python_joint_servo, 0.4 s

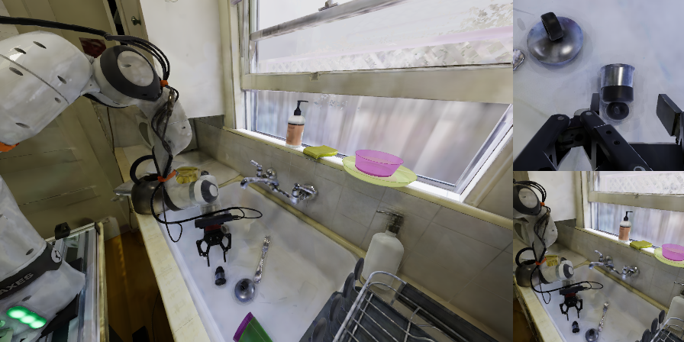R joints 29 54 -18 -123 -32 145 -22, 388 -57 -119, -27 -61 -74, -92 39 1, 58. Camera 238 -462 500, 58 67 -46, 76 -65 1
arm.servo_j([0.500, 0.944, -0.320, -2.148, -0.560, 2.530, -0.383])
arm.gripper.move(0.058)

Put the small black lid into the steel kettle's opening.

arm.servo_j([0.480, 1.074, -0.353, -2.096, -0.575, 2.613, -0.365])
